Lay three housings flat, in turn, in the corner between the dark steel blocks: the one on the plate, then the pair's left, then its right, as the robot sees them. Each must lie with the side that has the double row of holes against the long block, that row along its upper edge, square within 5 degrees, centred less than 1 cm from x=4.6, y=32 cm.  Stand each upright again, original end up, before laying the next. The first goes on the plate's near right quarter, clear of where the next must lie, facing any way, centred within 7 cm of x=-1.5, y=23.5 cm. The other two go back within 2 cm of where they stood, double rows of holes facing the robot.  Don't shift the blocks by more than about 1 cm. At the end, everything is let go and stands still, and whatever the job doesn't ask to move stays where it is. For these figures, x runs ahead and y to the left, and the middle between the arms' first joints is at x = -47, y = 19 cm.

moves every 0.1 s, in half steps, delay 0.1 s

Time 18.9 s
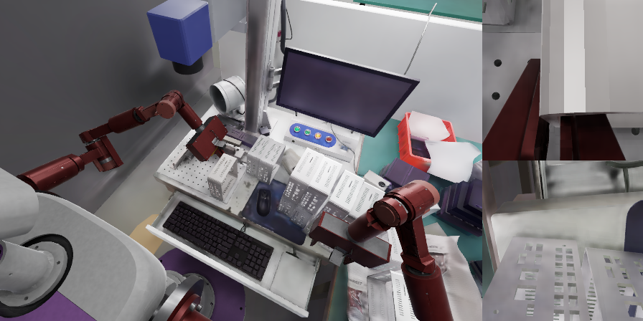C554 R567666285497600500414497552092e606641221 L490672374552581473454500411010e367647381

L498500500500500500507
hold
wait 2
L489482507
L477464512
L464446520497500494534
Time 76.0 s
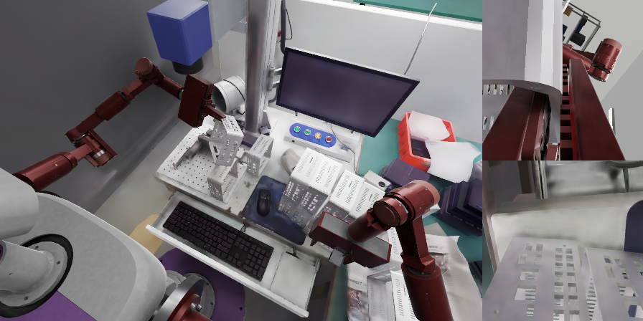C554 R567666285497600500414497552092e606641221 L490621381580506440530410532003e357648382

L522496484511500467498
L522500484510500465498
L522504484510500465498
L522504484512498465498
L522506484514498464498
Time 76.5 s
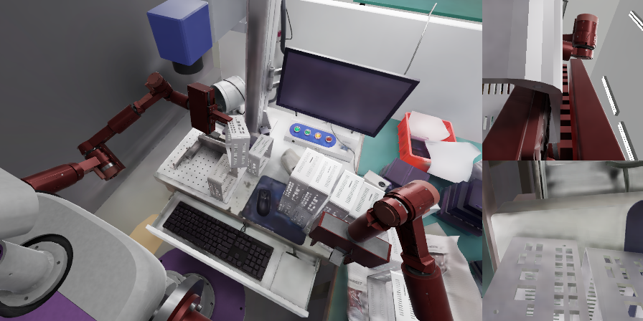C554 R567666285497600500414497552092e606641221 L496621377579487440499402521003e365658374

L520508484514498464498
L521510486517500468498
L519512486521500470498
L519512486521500470498
L521510486521500470498
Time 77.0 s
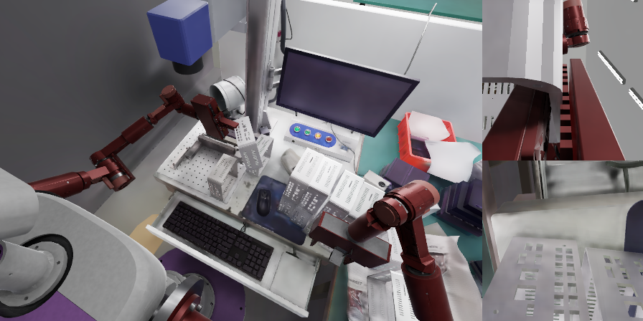C554 R567666285497600500414497552092e606641221 L501625374573474437469405503003e376662367

L521512486525500471498
L519514488528500475498
L519512488530502477498
L519512488532502477498
L519512488532502477498
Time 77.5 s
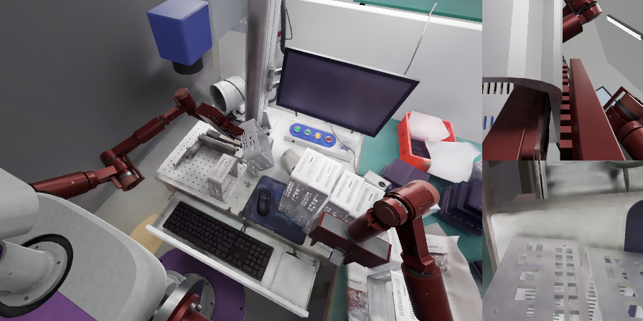C554 R567666285497600500414497552092e606641221 L506629371567475430448417480003e386658367

L517514488532502481498
L519514490534504480498
L519514490534504480498
L519514488535502484498
L517516488537502484498
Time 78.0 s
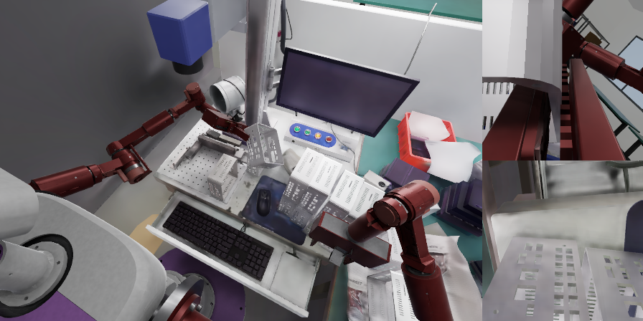C554 R567666285497600500414497552092e606641221 L511633368562487422434438458003e395650369

L517518490537504484498
L517518490535504486498
L515518490535502490498
L515520492535500490498e495480515
L515520492533498492498e492484515
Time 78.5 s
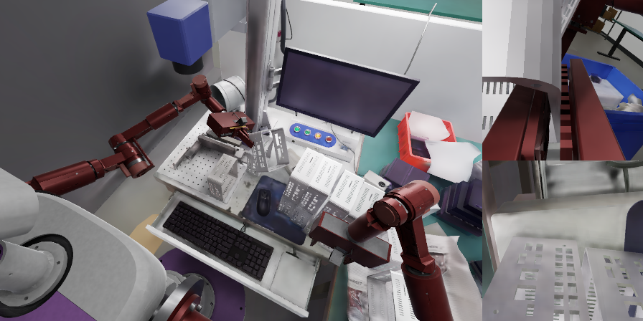C554 R567666285497600500414497552092e606641221 L515638364559506419426462444003e398644372

L515520492532498495498
L514524495532498497498
L511524493530496499498
L512524495528494503498
L512524495529492505498
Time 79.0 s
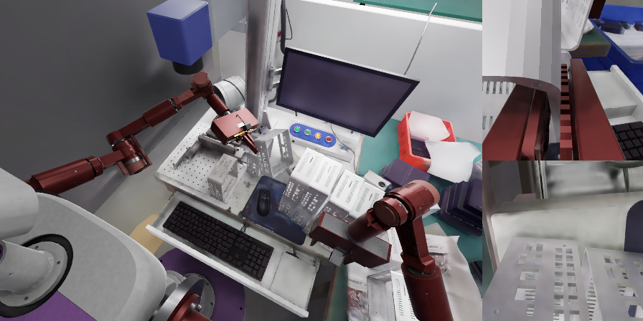C554 R567666285497600500414497552092e606641221 L519644363561528426428480433003e396642374

L510526495527492505498
L508526495527490507498
L508526495525488511498e478490516
L508526495523490512498e484484518
L508528499524490514498
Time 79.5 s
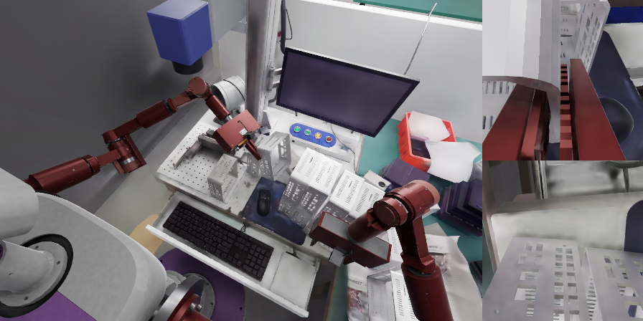C554 R567666285497600500414497552092e606641221 L521652361564549441437490423003e392642377

L508526499524488516498
L506524497522488518498
L506524497522488518498
L506526497520490518498
L506524497518492516498
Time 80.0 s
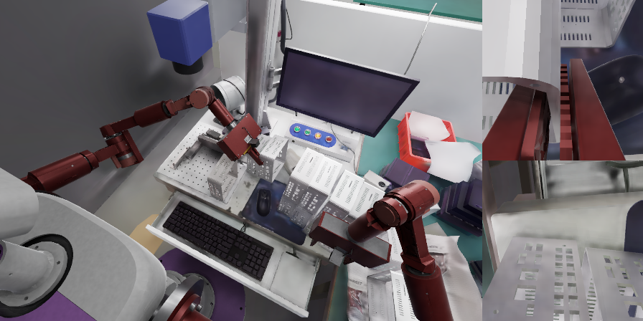C554 R567666285497600500414497552092e606641221 L522659361559570459447495415003e392637379

L504514500511494509498
L502512500
L500516500
L498516500
L498516500
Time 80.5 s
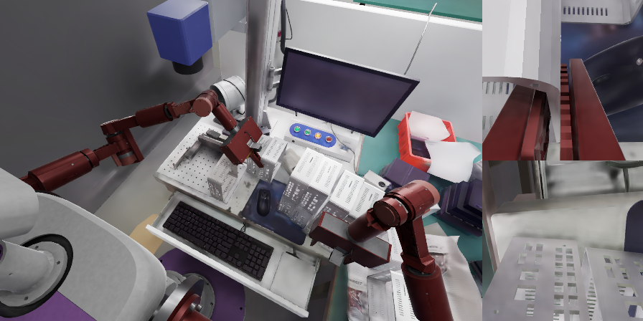C554 R567666285497600500414497552092e606641221 L523663361557574464450497414003e393635379

L500516500
L500514500
L500512500
L500510502
L500510502
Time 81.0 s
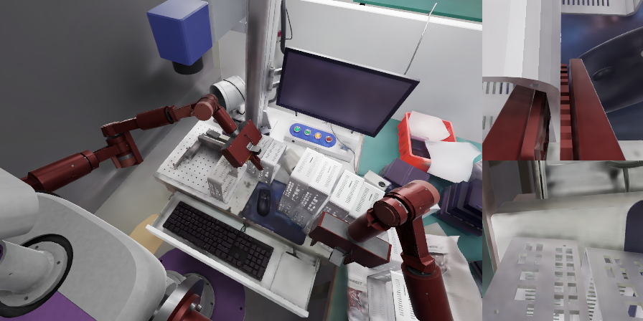C554 R567666285497600500414497552092e606641221 L523666361557574464450497414003e393637379

L500510500
L500510500
L500508502
L500506502
L500504500
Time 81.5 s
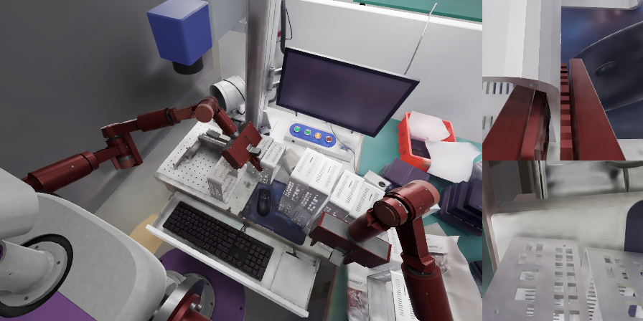C554 R567666285497600500414497552092e606641221 L523668361557574464450497414003e393638378

L500504500
L500506502
L500506502
L500504502
L500504502
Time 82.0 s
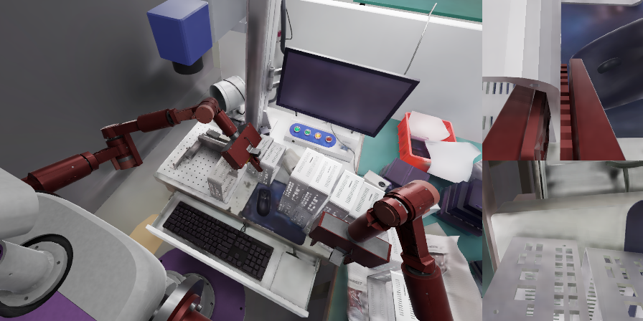C554 R567666285497600500414497552092e606641221 L523670361557574464450497414003e392638378

L500504500
L500506500
L500506502
L500504502
L500504502
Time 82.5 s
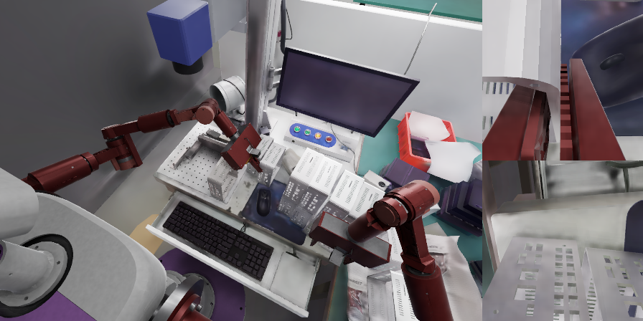C554 R567666285497600500414497552092e606641221 L523671362557574464450497414003e392639378

L500504502
hold
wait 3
L500500498500502500514
L500500498500502500508
L488488505
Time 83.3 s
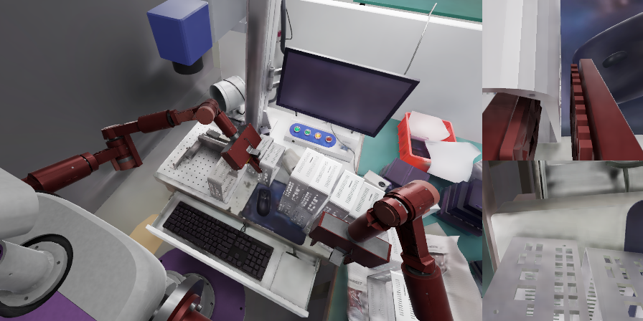C554 R567666285497600500414497552092e606641221 L523671362557574464449498414013e391639378

L479476510
L470462519
L462452524
L466458522
L476468517
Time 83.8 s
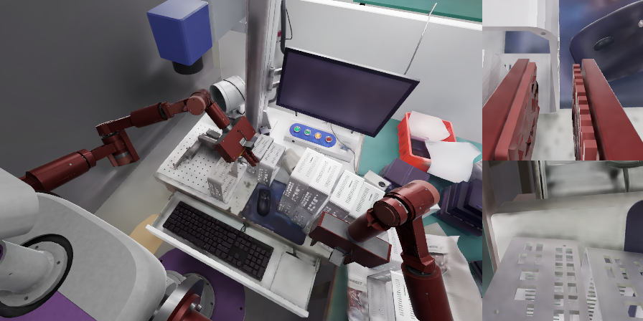C554 R567666285497600500414497552092e606641221 L515662366558574464449498414011e386638381

L474468503495500490500
L469466491488500481500
L479484492491500489500
L494498499
hold
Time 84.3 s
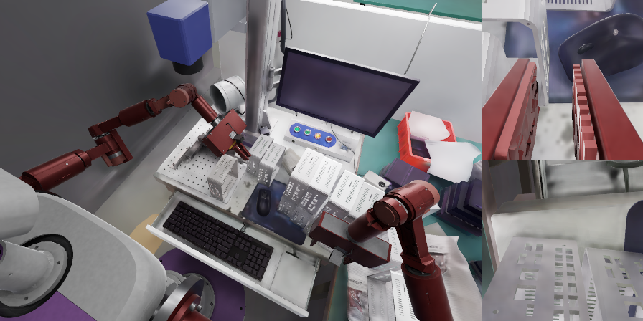C554 R567666285497600500414497552092e606641221 L510657366563567461449497414011e378641383

hold
hold
L488482503497500494540
L479466508495500486540
L475460511494500485539
L475462511494500485519
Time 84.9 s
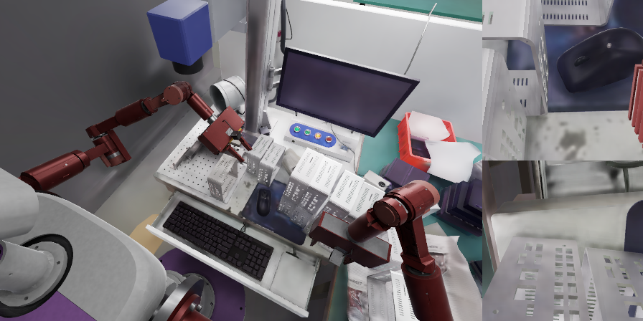C554 R567666285497600500414497552092e606641221 L507651367568561459449499414064e375642383

L485478506497500490506
L494496503
hold
hold
hold
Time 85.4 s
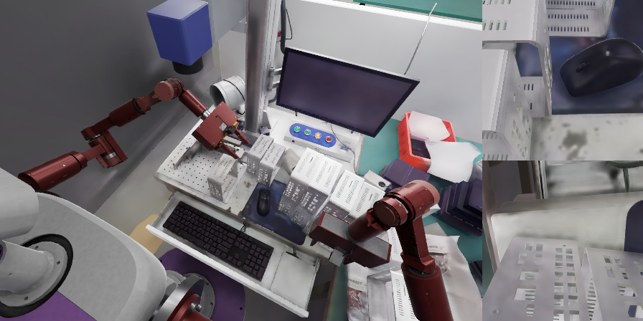C554 R567666285497600500414497552092e606641221 L504648369570558459449500414070e371644383

hold
hold
hold
hold
hold
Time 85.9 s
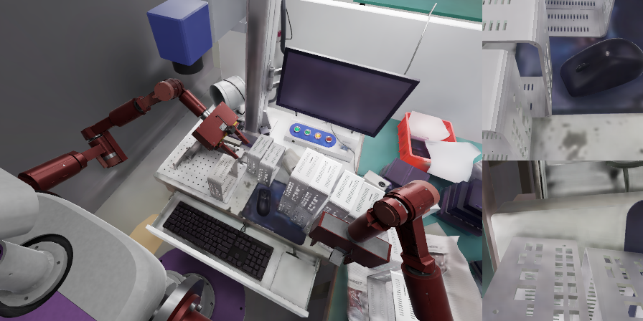C554 R567666285497600500414497552092e606641221 L504648369570558458449500414070e371644383

hold
hold
hold
hold
hold
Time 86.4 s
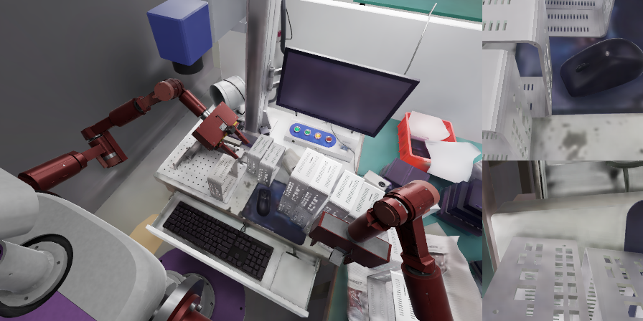C554 R567666285497600500414497552092e606641221 L504648369570558458449500414070e371644383

done
